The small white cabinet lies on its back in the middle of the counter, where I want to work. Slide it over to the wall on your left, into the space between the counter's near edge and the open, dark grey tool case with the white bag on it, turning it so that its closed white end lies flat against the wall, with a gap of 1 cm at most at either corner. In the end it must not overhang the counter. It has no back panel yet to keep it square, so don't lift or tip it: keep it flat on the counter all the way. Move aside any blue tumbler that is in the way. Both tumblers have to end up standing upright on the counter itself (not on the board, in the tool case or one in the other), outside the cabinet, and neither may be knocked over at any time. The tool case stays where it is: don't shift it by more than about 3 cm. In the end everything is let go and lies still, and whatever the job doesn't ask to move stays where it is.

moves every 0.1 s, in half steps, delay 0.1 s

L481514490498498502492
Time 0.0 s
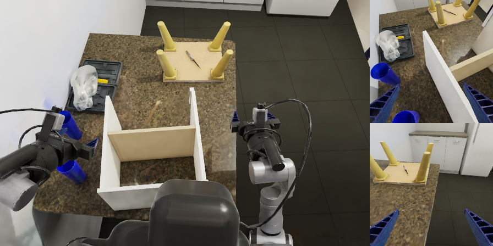C561 R556718387493528596600497508104e565738273 L419689346527559576595499468103e374659235

L460526482494494505492
L449540477492492503500
L449546475492492503500
L451546477490490501500
L456550478490490501500
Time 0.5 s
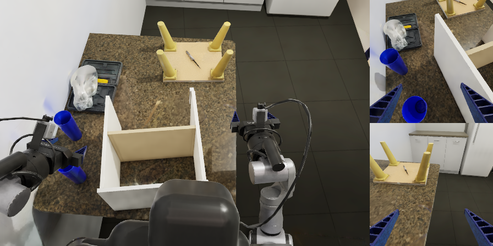C561 R556718387493528596600497508104e565738273 L407698341520565574596500473096e376661229

L456552480490490503500
L464550482490492503500
L474540485492494501500
L483534490494494501500
L485530493496494500500
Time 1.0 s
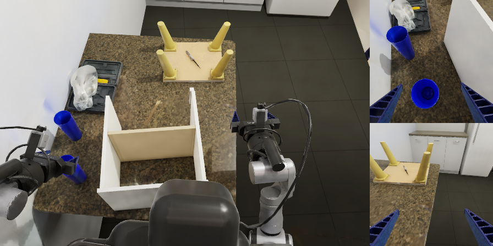C561 R556718387493528596600497508104e565738273 L399709337514570570598501480096e378661226

L491526493496496498500
L491522493496496500500
L491518495
L496516496496498500500
L496512496
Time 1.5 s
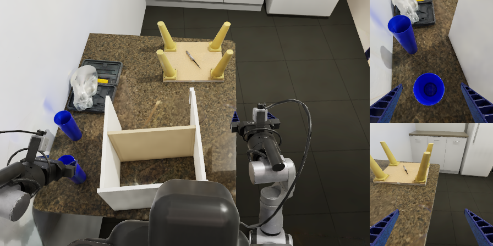C561 R556718387493528596600497508104e565738273 L396714336511572569599500483096e378661225

L498510496
L496510496
L494512497498498500500
L496510498
L500506500
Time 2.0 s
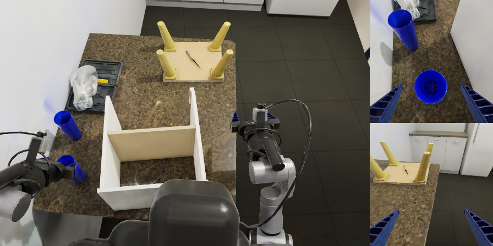C561 R556718387493528596600497508104e565738273 L396716336511573568599500484096e378660225

L500502500
hold
hold
L500518502
L503534506498498498500
L504544502
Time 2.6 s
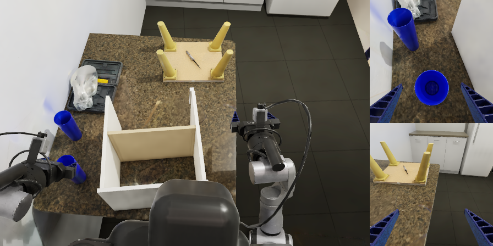C561 R556718387493528596600497508104e565738273 L395720337510573568599500485096e378660226

L502542500
L502536500
L502526500
L502522500
L502518500
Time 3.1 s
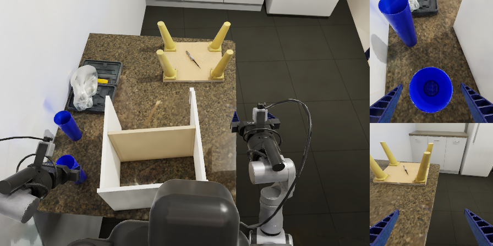C561 R556718387493528596600497508104e565738273 L395728337510573567599500485096e377660228

L502516498
L502514498
L502512500
L502512500
L500510500
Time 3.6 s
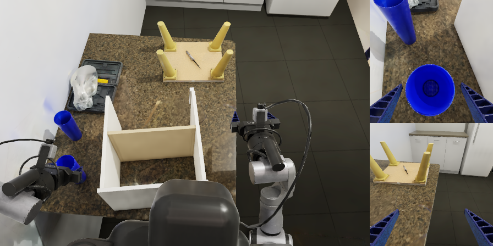C561 R556718387493528596600497508104e565738273 L396731337510573567599500485096e376660229

L500510500
L500508500
hold
hold
hold
